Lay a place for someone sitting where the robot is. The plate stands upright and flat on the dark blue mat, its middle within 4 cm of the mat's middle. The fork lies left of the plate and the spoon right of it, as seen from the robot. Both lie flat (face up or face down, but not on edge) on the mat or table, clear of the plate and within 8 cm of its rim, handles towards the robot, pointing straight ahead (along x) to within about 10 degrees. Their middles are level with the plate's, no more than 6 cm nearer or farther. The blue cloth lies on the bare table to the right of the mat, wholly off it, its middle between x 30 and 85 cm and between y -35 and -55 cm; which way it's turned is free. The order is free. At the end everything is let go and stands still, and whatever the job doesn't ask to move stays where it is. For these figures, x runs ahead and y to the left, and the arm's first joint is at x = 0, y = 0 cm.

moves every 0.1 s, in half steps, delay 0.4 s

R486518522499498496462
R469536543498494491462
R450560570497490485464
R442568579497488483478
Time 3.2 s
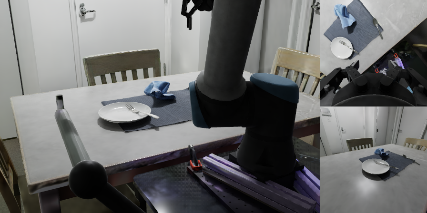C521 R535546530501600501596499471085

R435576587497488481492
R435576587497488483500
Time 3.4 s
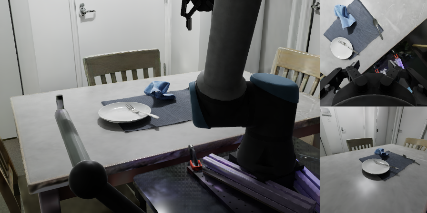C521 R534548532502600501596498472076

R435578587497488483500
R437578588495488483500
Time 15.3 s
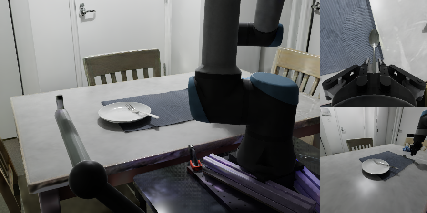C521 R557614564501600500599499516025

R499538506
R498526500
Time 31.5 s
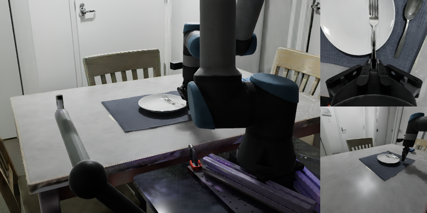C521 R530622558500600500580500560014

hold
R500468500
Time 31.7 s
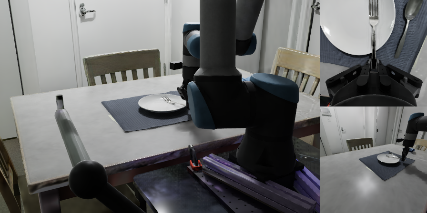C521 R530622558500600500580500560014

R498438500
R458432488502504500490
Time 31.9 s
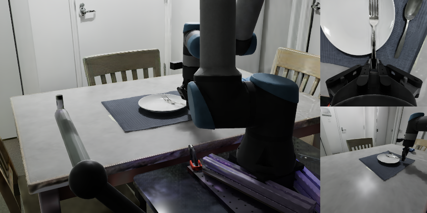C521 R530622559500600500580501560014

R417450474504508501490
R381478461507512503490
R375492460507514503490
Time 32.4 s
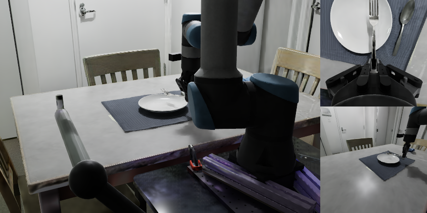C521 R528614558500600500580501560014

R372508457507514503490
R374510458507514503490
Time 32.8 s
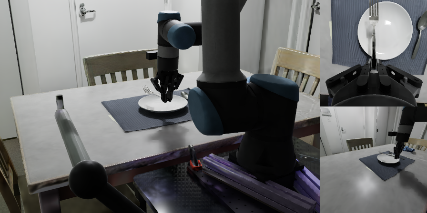C521 R506611551498600504585500553014

R473564491
R487564495500500500491
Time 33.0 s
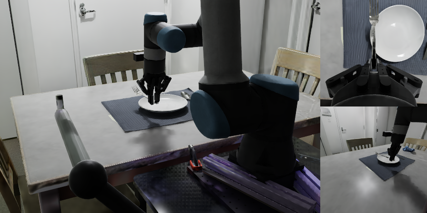C521 R491612546497600507588499547014

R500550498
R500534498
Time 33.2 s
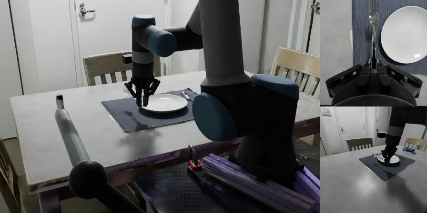C521 R483615544496600509590500544011

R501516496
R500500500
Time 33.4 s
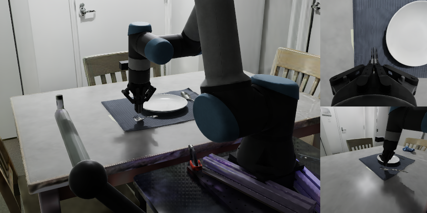C521 R481620543496600509590500544001

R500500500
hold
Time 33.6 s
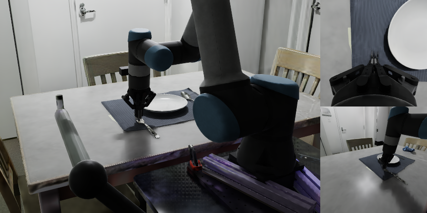C521 R480624543496600509590500544001

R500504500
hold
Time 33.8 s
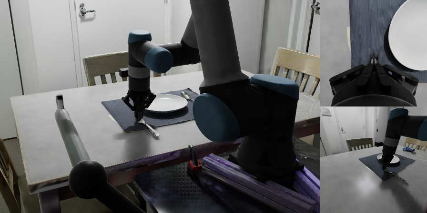C521 R480626543496600509590500544001

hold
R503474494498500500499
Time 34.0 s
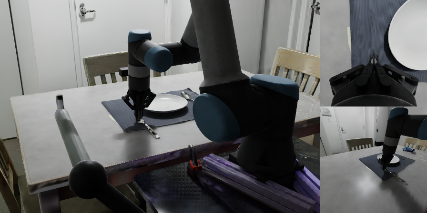C521 R480625543496600509590500544001

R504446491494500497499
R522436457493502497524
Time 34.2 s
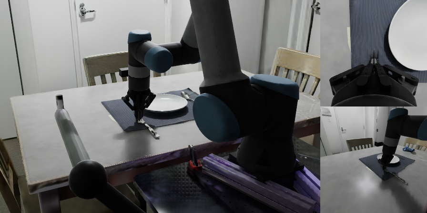C521 R480625543496600509590500544001

R536448429491502496524
R545470411491502496523
R542484416491500496512
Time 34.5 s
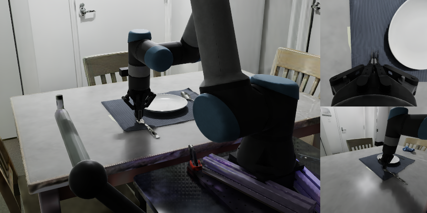C521 R481625543496600508590500544001

R526496448494500497500
R511498476
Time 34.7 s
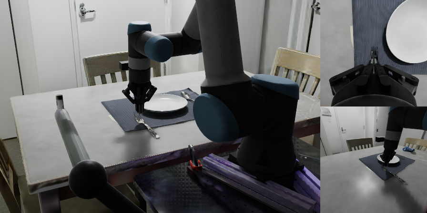C521 R483617539498600505590500544008

hold
hold
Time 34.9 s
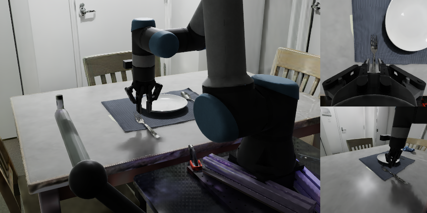C521 R487615531499600502590500543025

hold
hold
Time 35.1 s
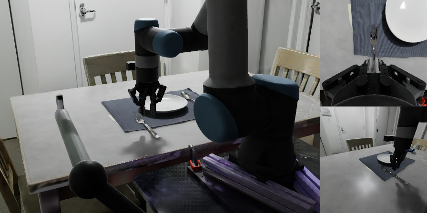C521 R489614526500600500590500543026

R493522513
R487544528
R487558526
R493554515
R499542506
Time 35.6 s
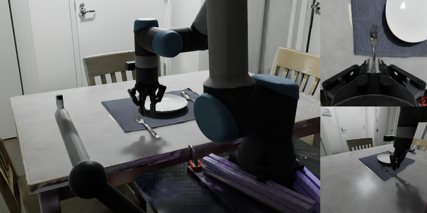C521 R489615526500600500590500543026

R502532502
R502516500
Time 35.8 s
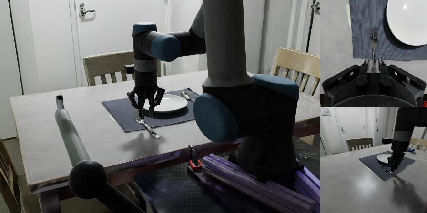C521 R488619529500600500590500543026

R502508500
hold
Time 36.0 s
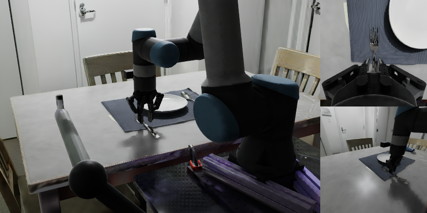C521 R487623530500600500590500543026

hold
R502502502498500502474
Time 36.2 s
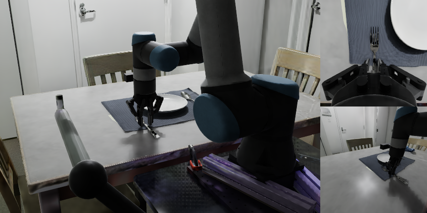C521 R487626530500600500590500543026

R502500502500500502474
R502500500500500502476
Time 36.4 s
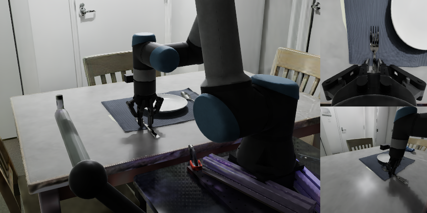C521 R487626530500600500590500543026

R500500500500500500491
R500500500500500500491
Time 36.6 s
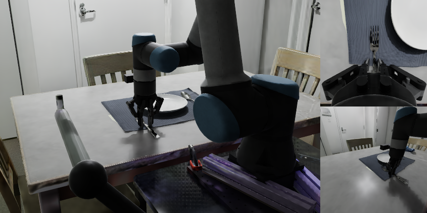C521 R487627530500600500590500543025

R500500500500500500491
hold
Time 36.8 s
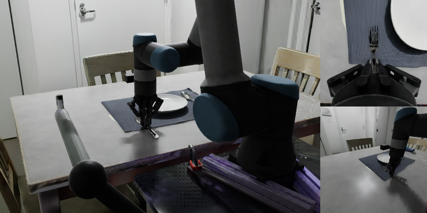C521 R487627530499600500590501543009

hold
hold
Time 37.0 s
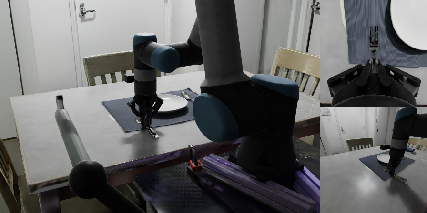C521 R487627530499600500590501543009

R493470513
R487440526
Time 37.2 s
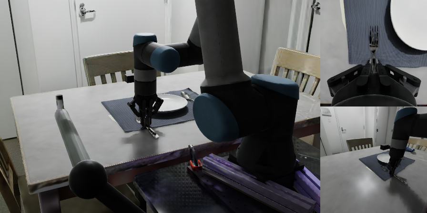C521 R487627530499600500590501543009

R462446570
R444474603
R431496629
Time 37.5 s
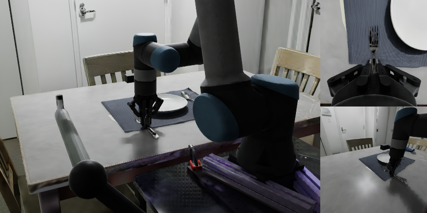C521 R487626530499600500590501543009

R433498628
R452520595
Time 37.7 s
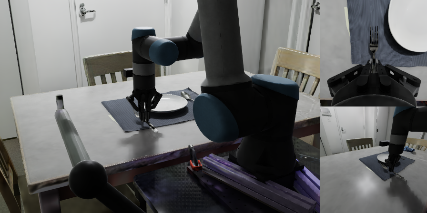C521 R486621533500600499590501543009

R471540558500500498491
R492544521
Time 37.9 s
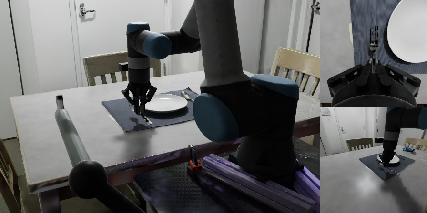C521 R480619543500600500590501544009

R496532511
R500514502
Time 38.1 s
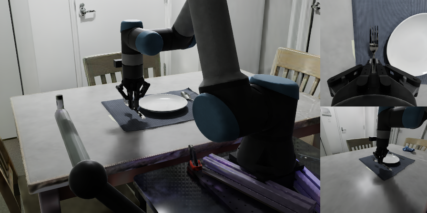C521 R474619554499600500590501544009

R500506502
hold
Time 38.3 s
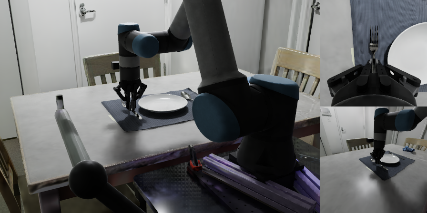C521 R472623558500600500590500543009

hold
R500500502500500500517
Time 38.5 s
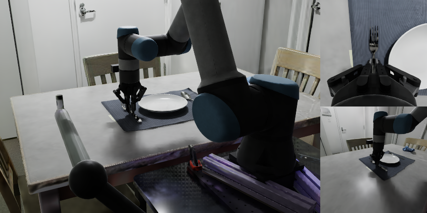C521 R472626559500600500590500544009

R500500502500500500517
R500500502500500500517
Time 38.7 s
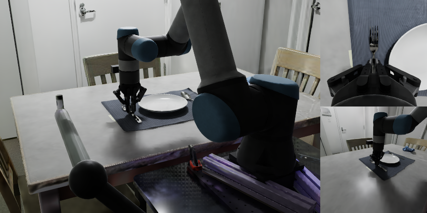C521 R472626559500600500590500544009

R500500500500500500507
hold
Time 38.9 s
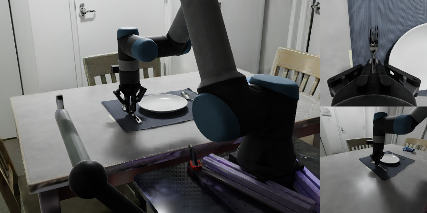C521 R472626559500600500590500544009

hold
hold
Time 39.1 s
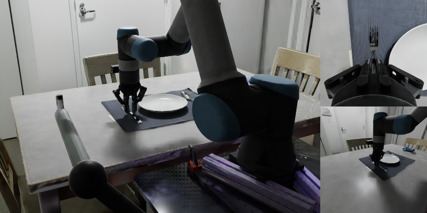C521 R472626559500600500590500544022

R500466500
R500434500
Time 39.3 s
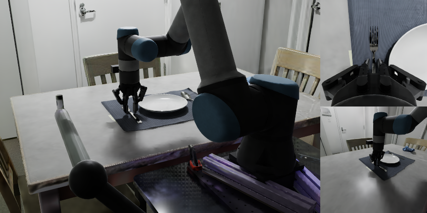C521 R472626559500600500590500544026

R500390502
R500370502
R500372502
R500390502
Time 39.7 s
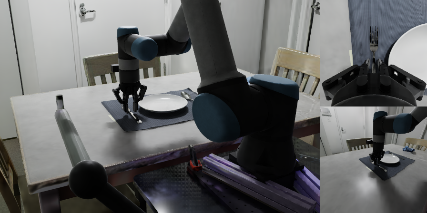C521 R472623559501600499590500544026

R500438502
R500470502
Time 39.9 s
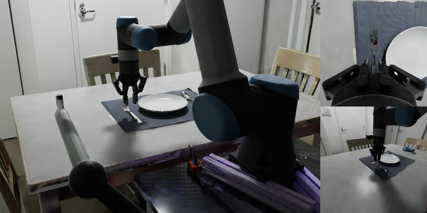C521 R472613559501600499590500544026

R500496500
hold
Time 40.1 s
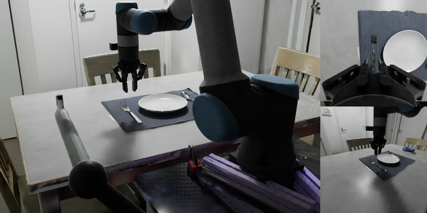C521 R472602559501600499590500544026

hold
hold
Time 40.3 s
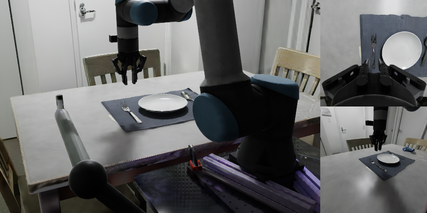C521 R472597559501600499590500544026

hold
hold
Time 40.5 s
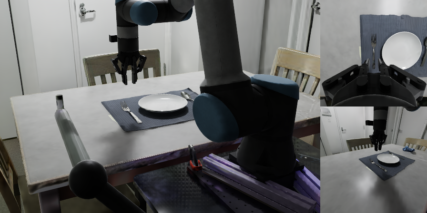C521 R472597559500600500590500544026

hold
hold
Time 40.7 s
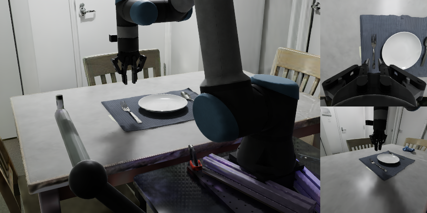C521 R472597559500600500590500544026

hold
hold
